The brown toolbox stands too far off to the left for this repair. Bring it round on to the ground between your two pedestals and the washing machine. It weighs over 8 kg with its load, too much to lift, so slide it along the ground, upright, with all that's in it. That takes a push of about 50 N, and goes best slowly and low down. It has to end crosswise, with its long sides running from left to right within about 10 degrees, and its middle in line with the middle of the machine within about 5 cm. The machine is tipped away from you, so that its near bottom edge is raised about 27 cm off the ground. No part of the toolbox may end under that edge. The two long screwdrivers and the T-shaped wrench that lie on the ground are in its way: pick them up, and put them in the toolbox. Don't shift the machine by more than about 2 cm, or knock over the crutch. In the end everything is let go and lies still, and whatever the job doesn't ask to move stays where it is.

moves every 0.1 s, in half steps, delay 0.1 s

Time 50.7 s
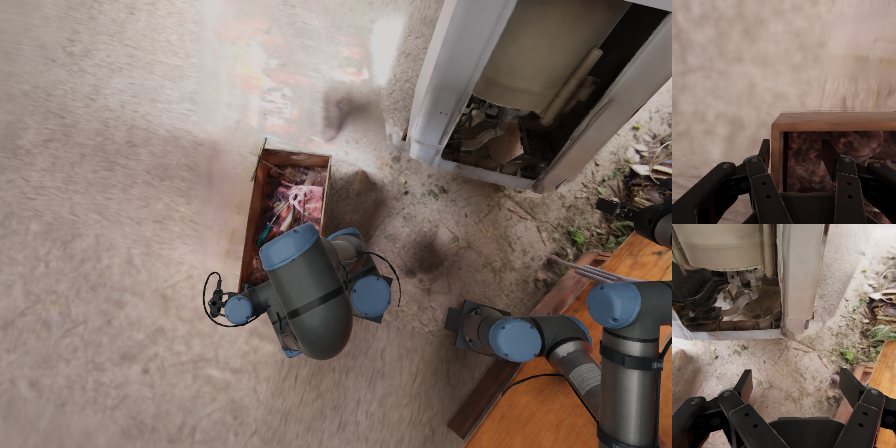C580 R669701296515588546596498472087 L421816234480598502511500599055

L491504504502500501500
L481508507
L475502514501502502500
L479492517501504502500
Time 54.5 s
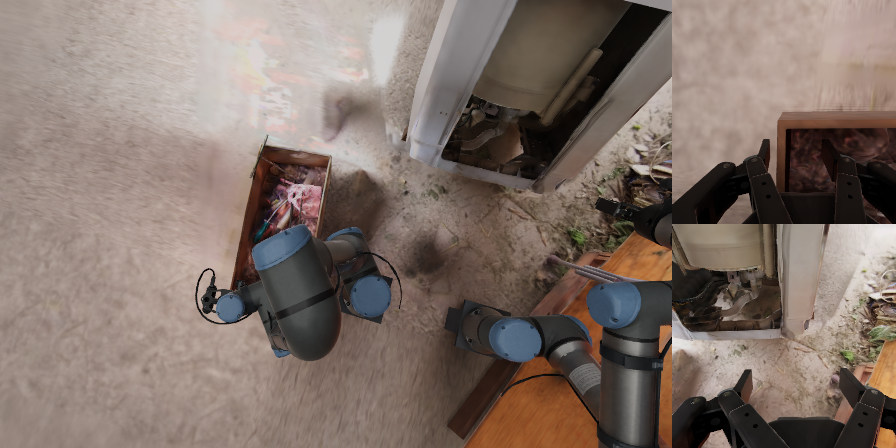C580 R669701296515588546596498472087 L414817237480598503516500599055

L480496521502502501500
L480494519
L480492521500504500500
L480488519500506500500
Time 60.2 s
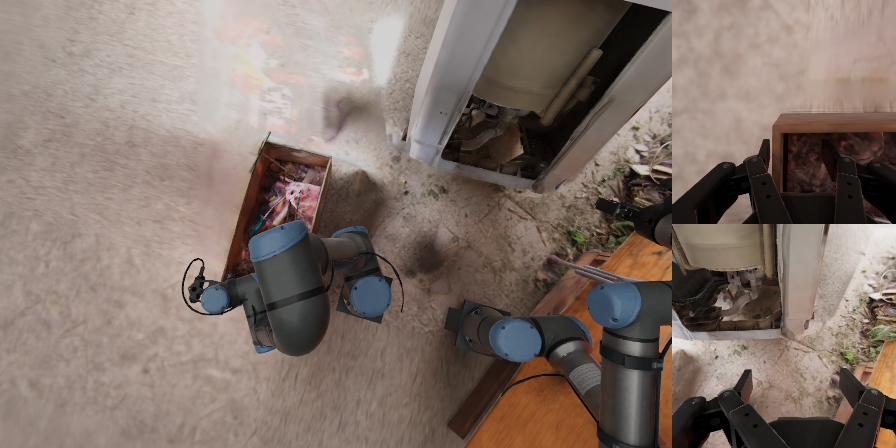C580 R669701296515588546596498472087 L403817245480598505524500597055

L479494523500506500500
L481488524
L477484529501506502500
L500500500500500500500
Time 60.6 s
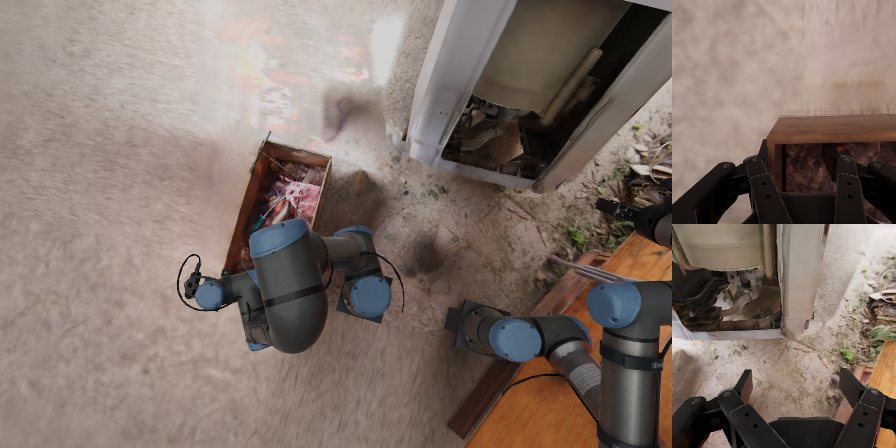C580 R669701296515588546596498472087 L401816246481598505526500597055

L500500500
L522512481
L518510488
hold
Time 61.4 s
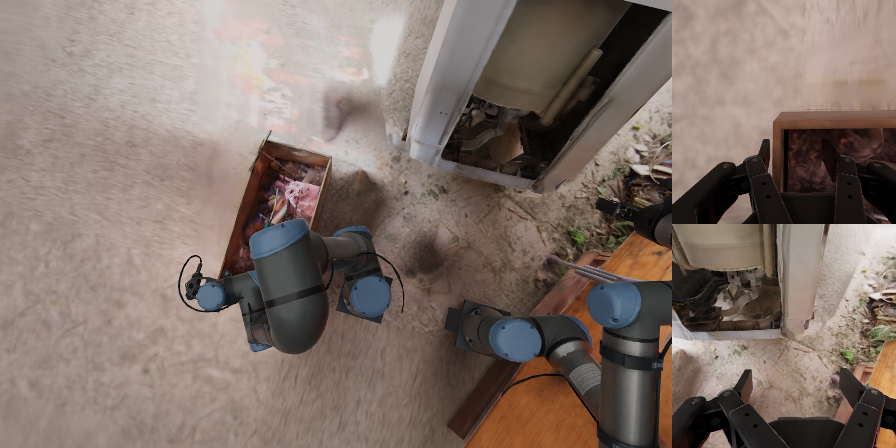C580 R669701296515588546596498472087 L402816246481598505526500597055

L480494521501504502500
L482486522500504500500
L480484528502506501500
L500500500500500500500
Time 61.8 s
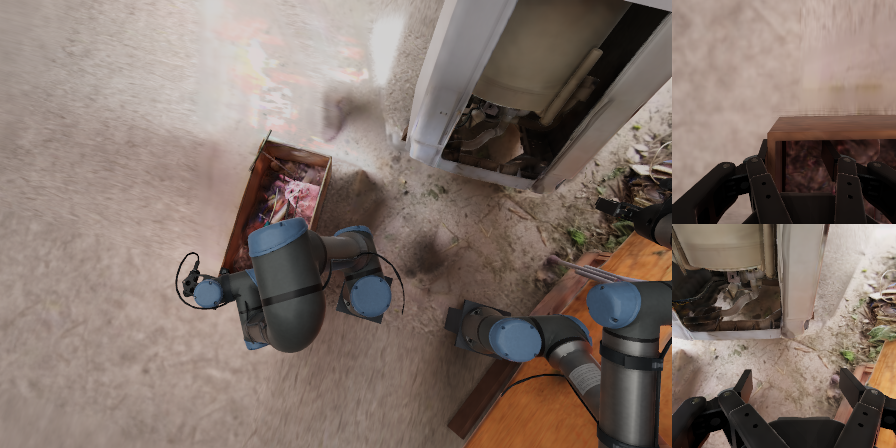C580 R669701296515588546596498472087 L399816248480598505527500596055

L500500500
L516510486
L513506491
hold
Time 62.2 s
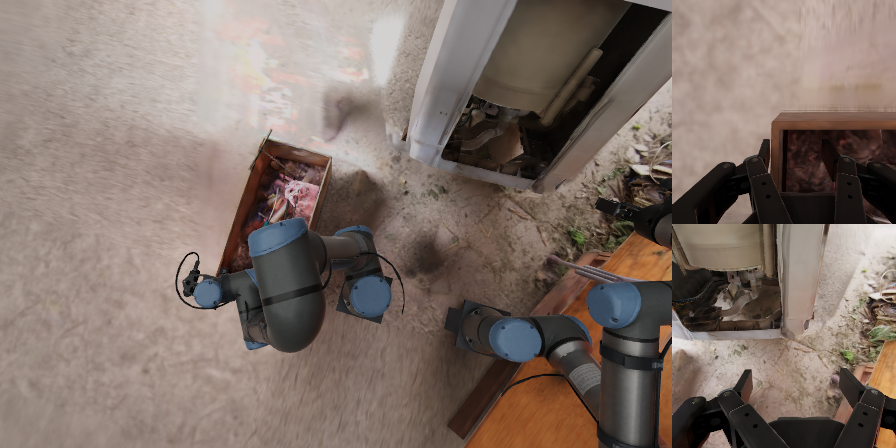C580 R669701296515588546596498472087 L399816248480598505527500596055

L490502506500502500500
L484506514
L480500521500506500500
L481494524
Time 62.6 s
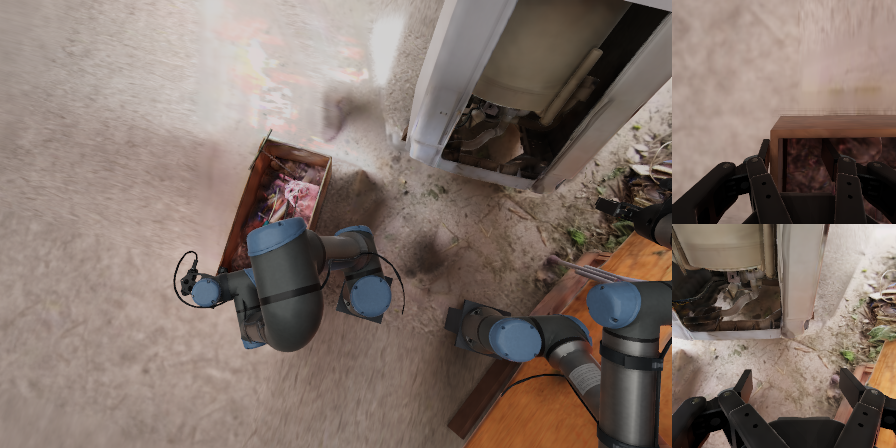C580 R669701296515588546596498472087 L397816249480598506528500596055

L483486522500506500500
L500500500500500500500
L500500500
L516510486
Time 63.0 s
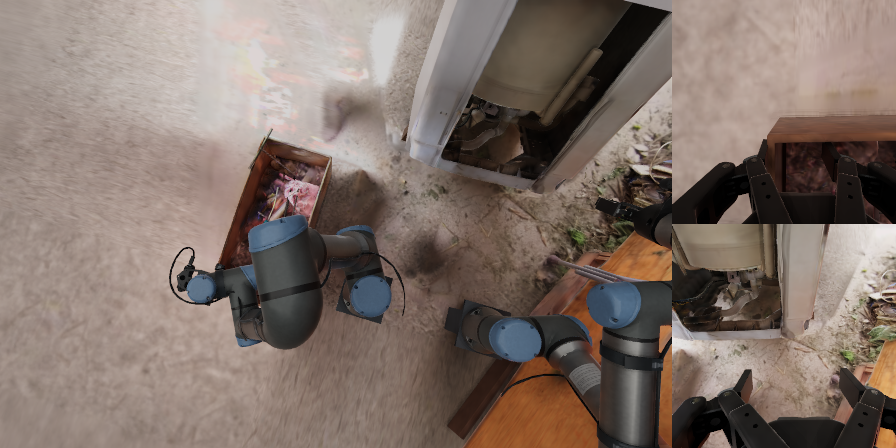C580 R669701296515588546596498472087 L395816251481598505530501595055

L514510487
L505506491
L506506493
L492504508502502501500
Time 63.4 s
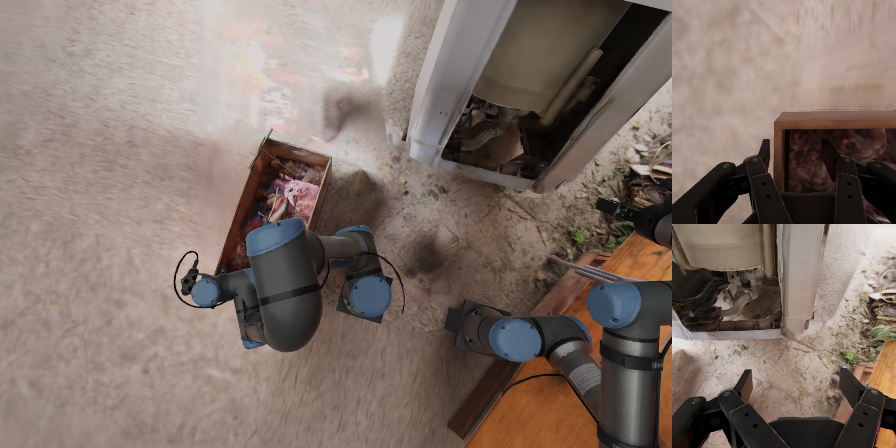C580 R669701296515588546596498472087 L398817249481598505529501596055

L483504516
L479498523502504501500
L483492524
L485486523502506501500
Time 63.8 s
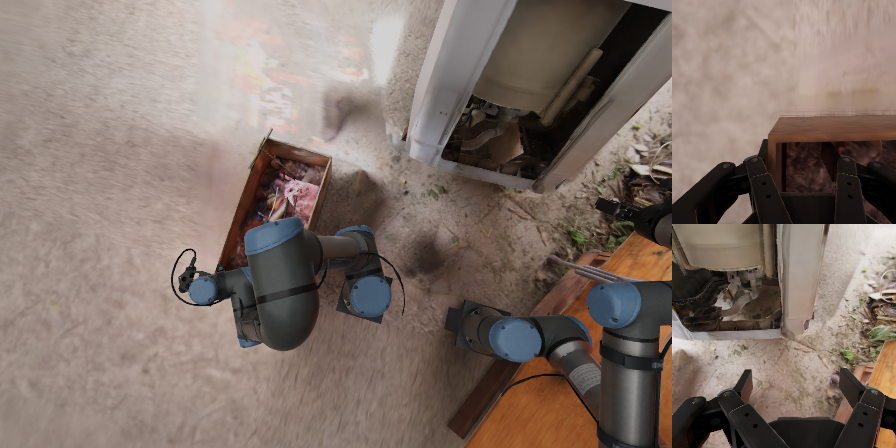C580 R669701296515588546596498472087 L395817251481598506531500595055

L482482528502506501500
L479484532502508501500
L500500500500500500500
L500500500
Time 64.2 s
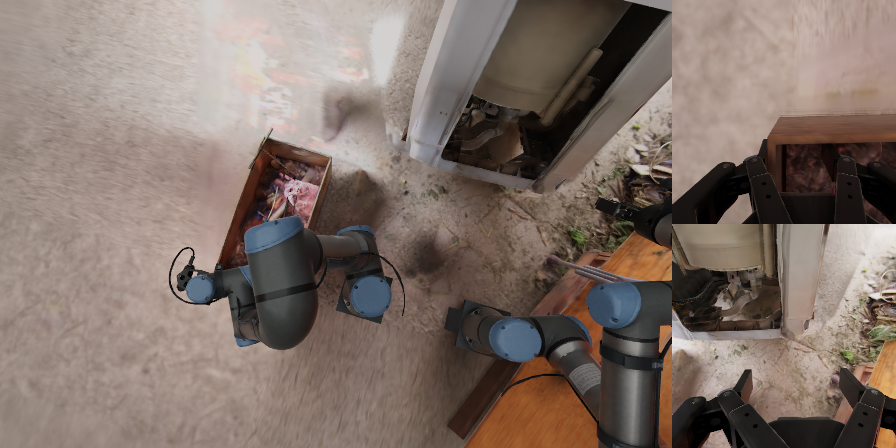C580 R669701296515588546596498472087 L393817253482598506532500595055

L515510477
L512506487
L504502493
L493498509
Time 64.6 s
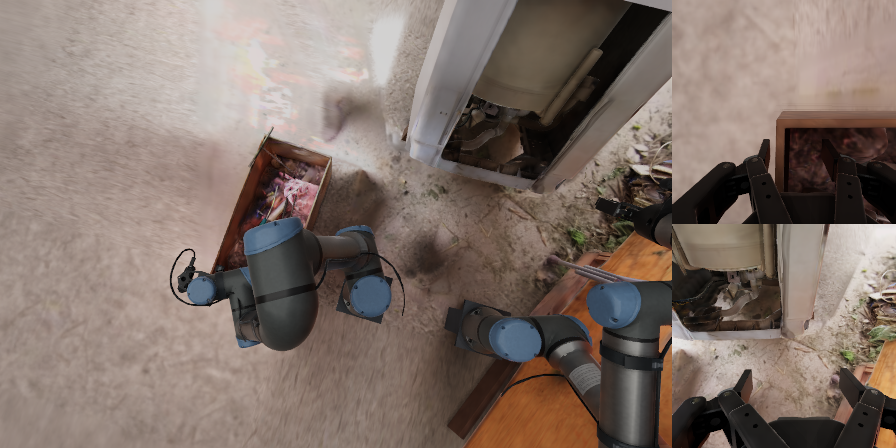C580 R669701296515588546596498472087 L395817251481598506531500595055

L485496517499502502500
L481492524
L483492522500504500500
L483488522500504500500
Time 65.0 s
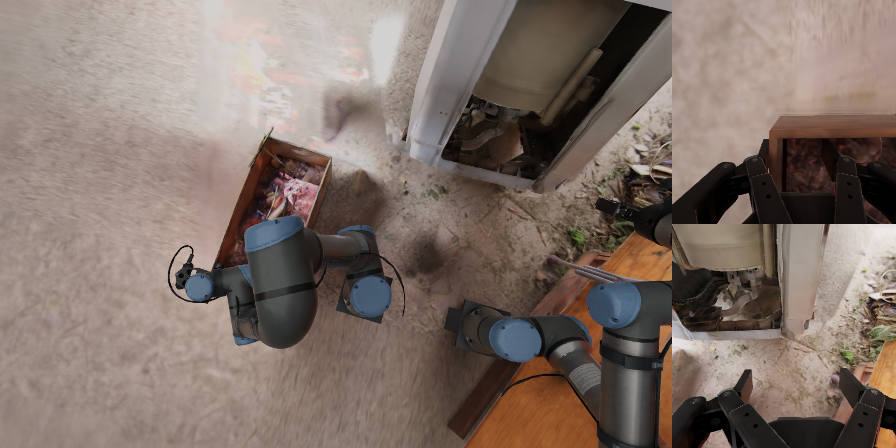C580 R669701296515588546596498472087 L392816254481598506532500595055

L485486523500506500500
L482482528501508502500
L500500500500500500500
L500500500
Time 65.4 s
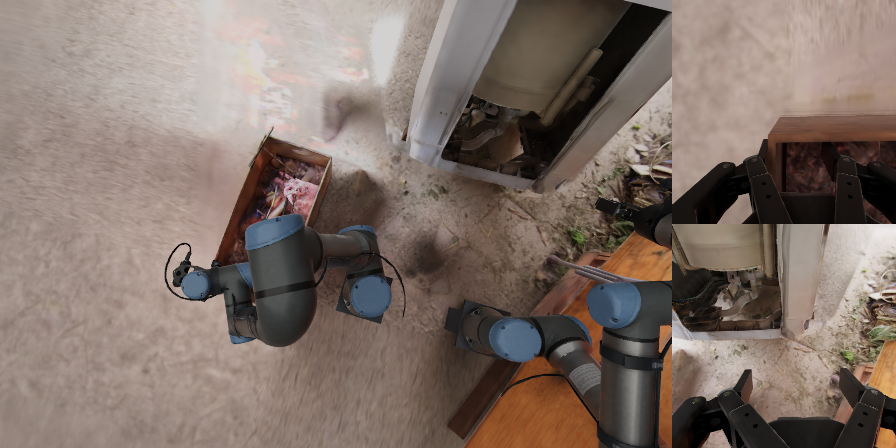C580 R669701296515588546596498472087 L391815255481598506534501594055

L509510488
L506506493
hold
hold
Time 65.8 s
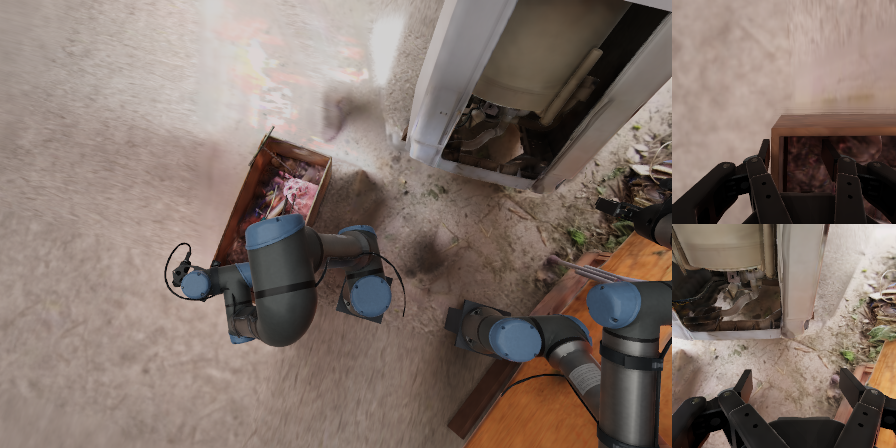C580 R669701296515588546596498472087 L391816255481598506533501594055

hold
L504492493
L506484487
L509472484
L506470487
L505468491
L504468493
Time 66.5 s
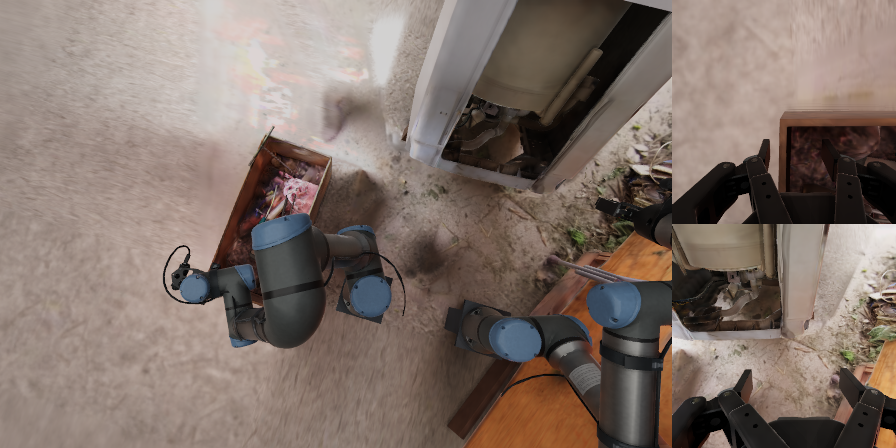C580 R669701296515588546596498472087 L392812252481598506533501594055

L502468494
L501466496
L498478499
L500488500
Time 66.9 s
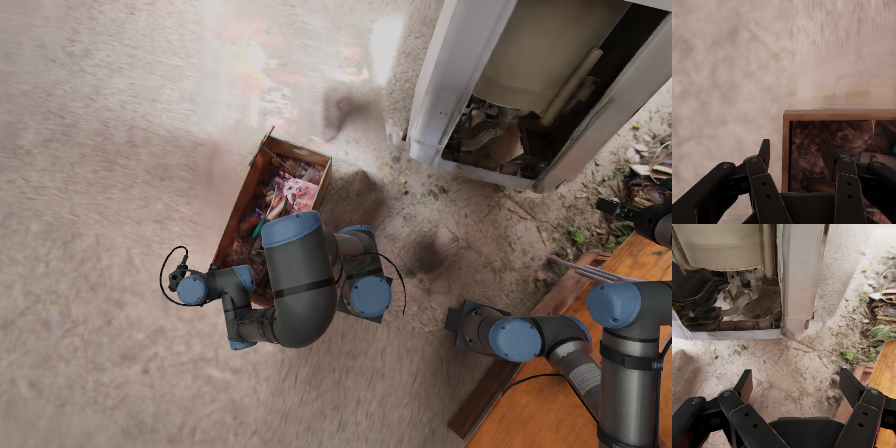C580 R669701296515588546596498472087 L393806251481598506533501594055

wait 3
L499500510
L502500540503500497500
L508502585504502493500
L518502631507502489500
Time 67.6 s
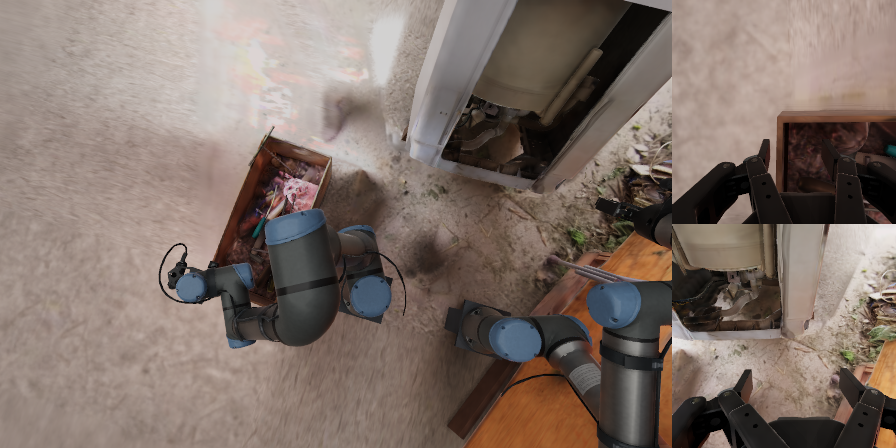C580 R669701296515588546596498472087 L393805255482598507533500594055

L532504671508502488500
L549502700507502483500
L573504725505502481500
L601502737502502478500
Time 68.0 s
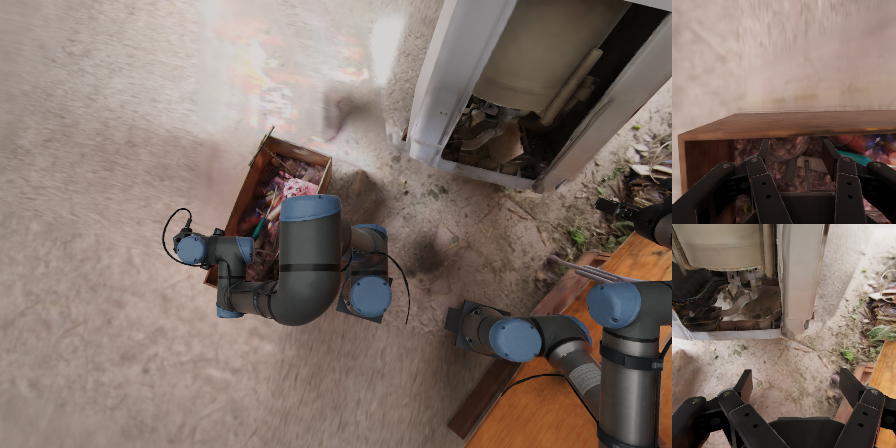C580 R669701296515588546596498472087 L399806287491599511534493594055

L631502741498502477500
L656498734494502476500
L680498722491502479500
L698496700489502480500
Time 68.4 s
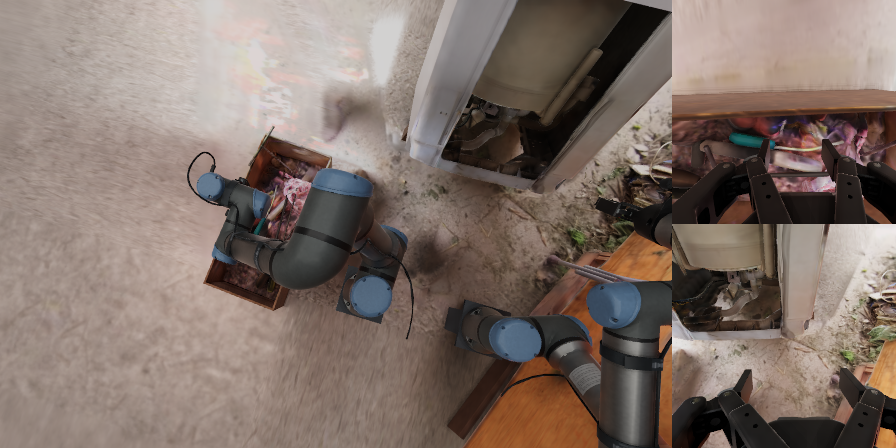C580 R669701296515588546596498472087 L419806324503599511534489593055

L709494676486502482500
L711494647486502484500
L704494618485502488500
L683494588484502491500
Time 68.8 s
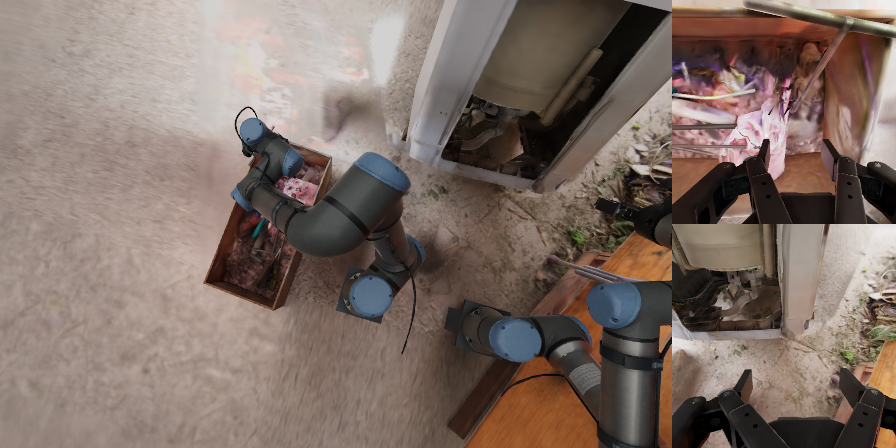C580 R669701296515588546596498472087 L456804358515599503534492594055

L655494563485500494500
L617496541488500497500
L575500523494500498500
L533500509
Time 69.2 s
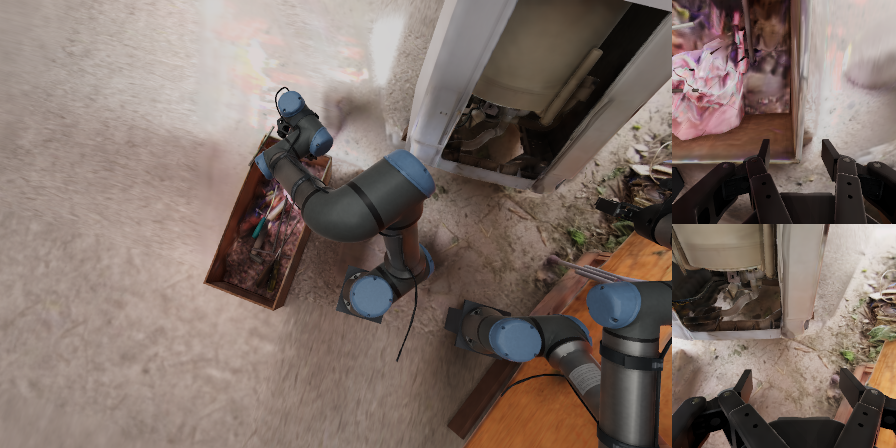C580 R669701296515588546596498472087 L487803371520598494534499594055

L508502502
hold
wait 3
L500512500
L500522500
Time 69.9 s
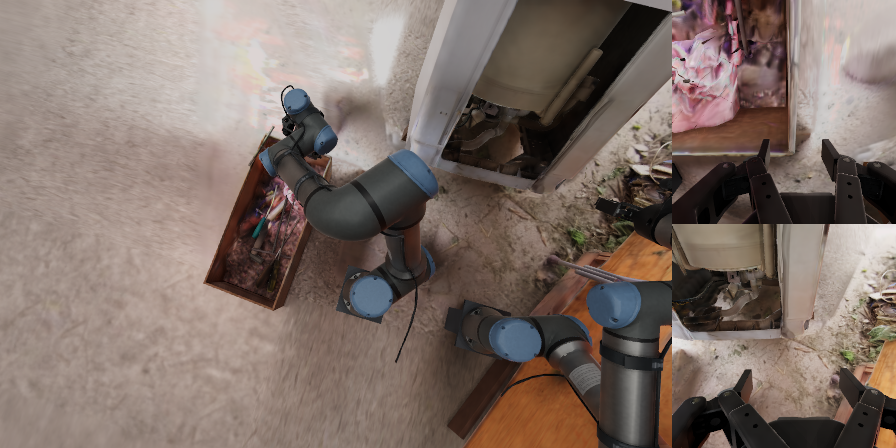C580 R669701296515588546596498472087 L489803372520598493535500594055

L500532500
L500534500
L502534501
L502534499500498500500
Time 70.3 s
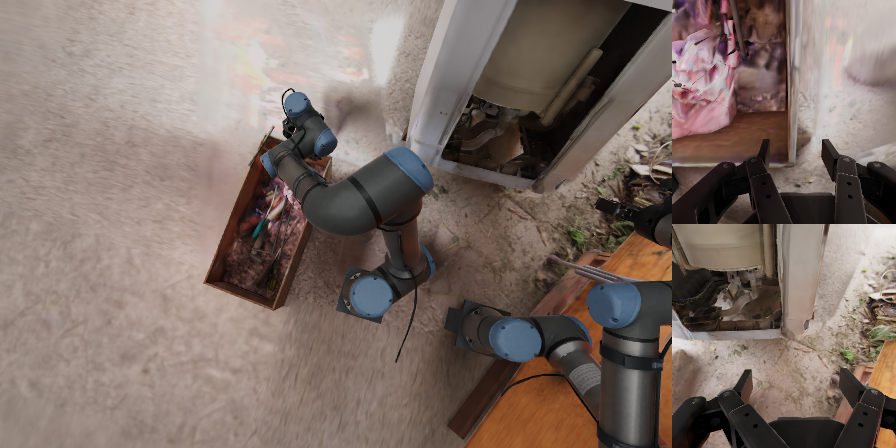C580 R669701296515588546596498472087 L489809372520598493535500594055

L502532499
L501532496
L505528489
L507524481
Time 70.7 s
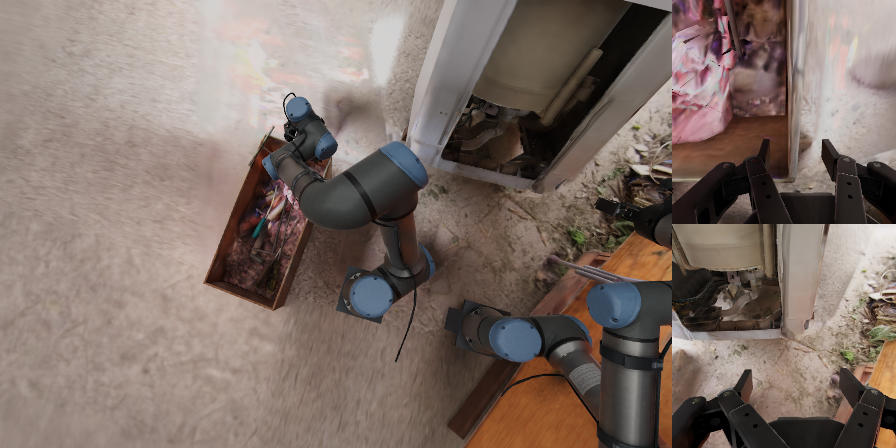C580 R669701296515588546596498472087 L490814372520598493534500594055

L513512477
L515504475
L521494477
L524490482500504500500
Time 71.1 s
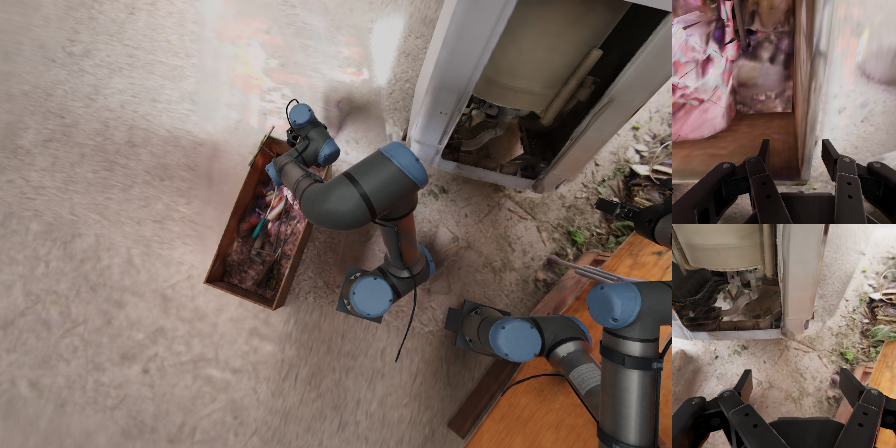C580 R669701296515588546596498472087 L492817368520598493534500594055

L525488484
L529490483498508499500
L500500500500500500500
L500500500
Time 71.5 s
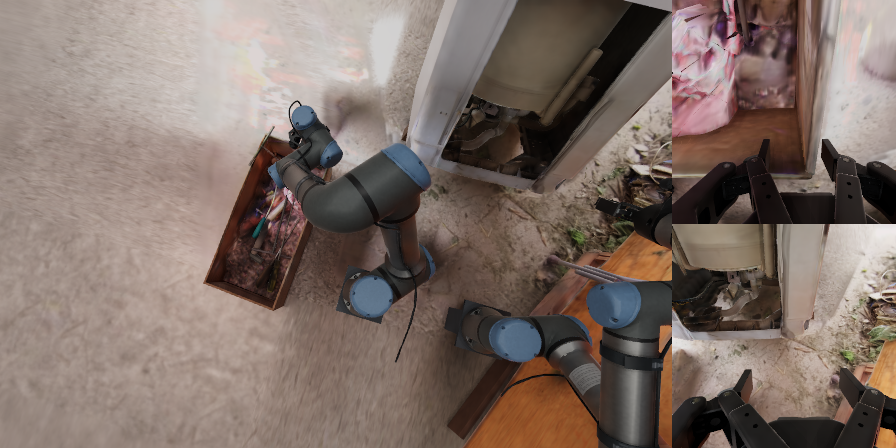C580 R669701296515588546596498472087 L494817366519598493535500594054

L485506508
L497498503
L493500504
L508496494498502499500
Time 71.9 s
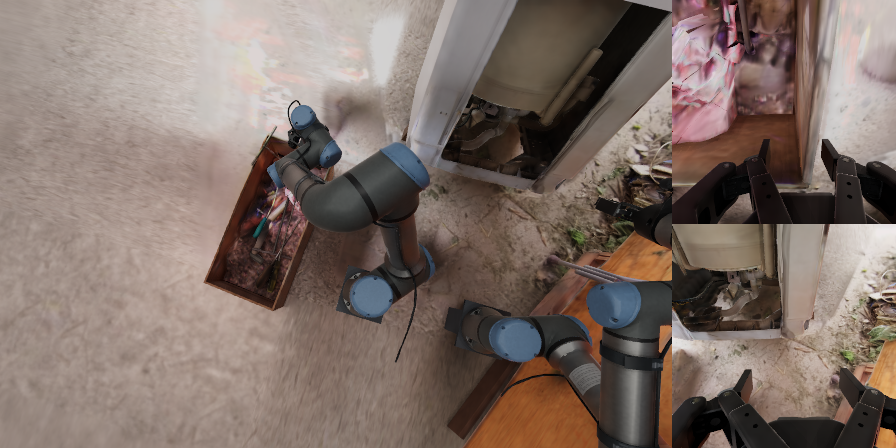C580 R669701296515588546596498472087 L492817367519598493534500594054

L518492488
L525490484498506499500
L525490484
L525490484500508500500
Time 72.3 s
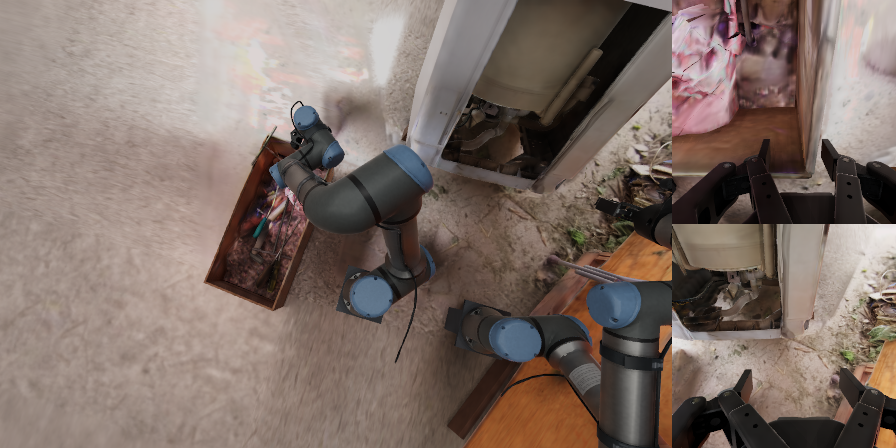C580 R669701296515588546596498472087 L495816366519598492536500593054

L532492480501506498500
L500500500500500500500
L500500500
L491504504
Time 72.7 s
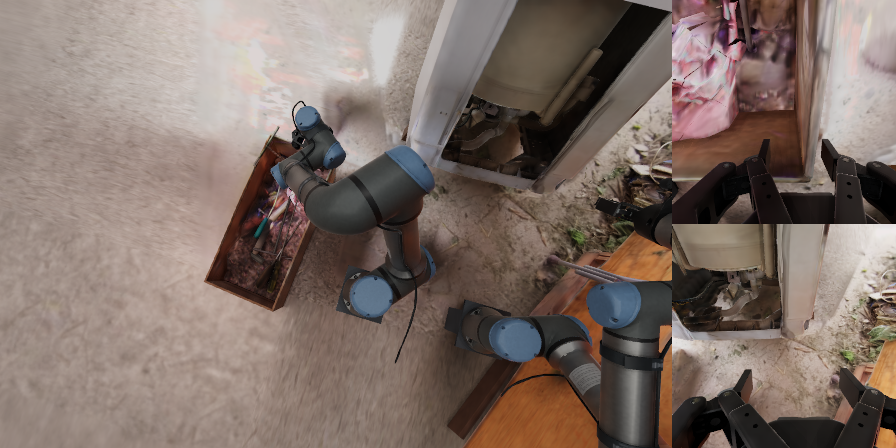C580 R669701296515588546596498472087 L496817365519598492537500593054

L489500509
L493500504
L510496494499502498500
L520494489
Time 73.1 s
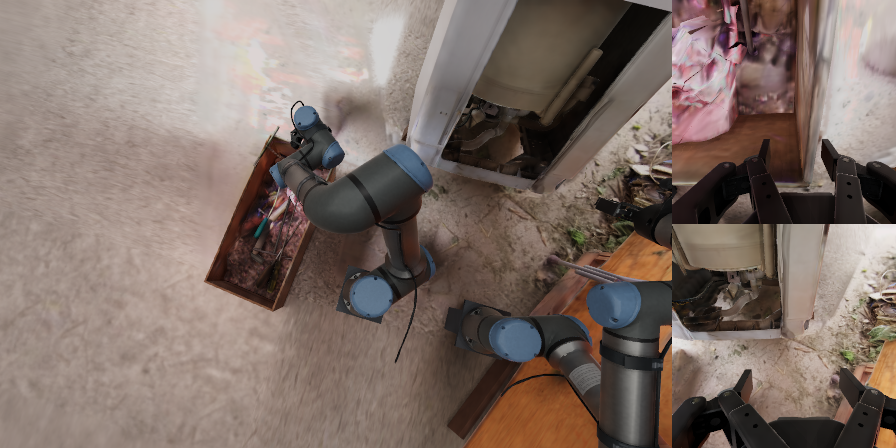C580 R669701296515588546596498472087 L494817366519598492536500593054

L527492485499504498500
L525490484500506500500
L525490484500506500500
L500500500500500500500
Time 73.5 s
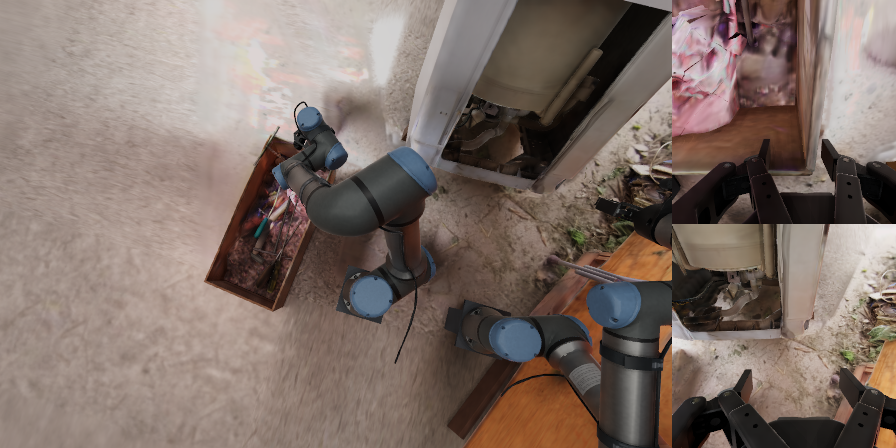C580 R669701296515588546596498472087 L497816364519598492538500592054

L500500500
L476510518
L484502514
L493502502
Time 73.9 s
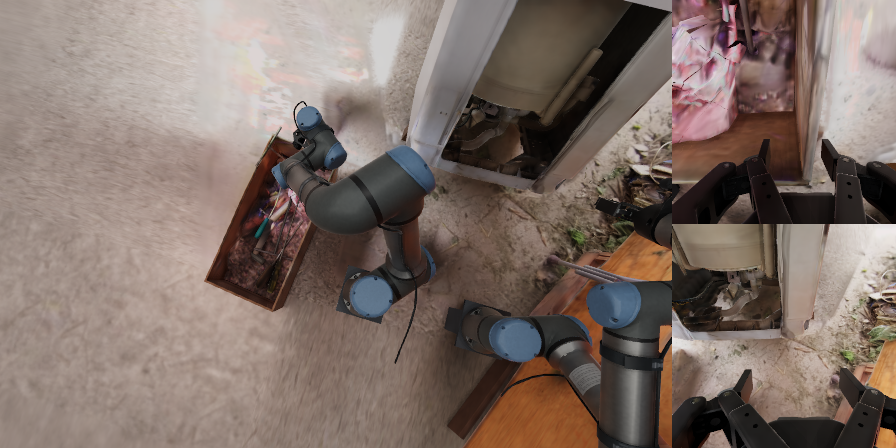C580 R669701296515588546596498472087 L496817365519598492538500592054

hold
L508498492
L518498486
L526494482
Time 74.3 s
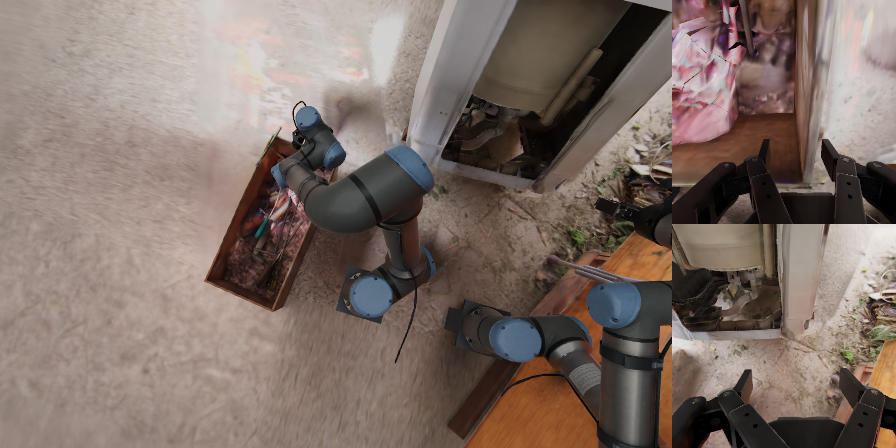C580 R669701296515588546596498472087 L497817365519598491538500592054

L525490484500504500500
L525488484
L532492482499506498500
L500500500500500500500
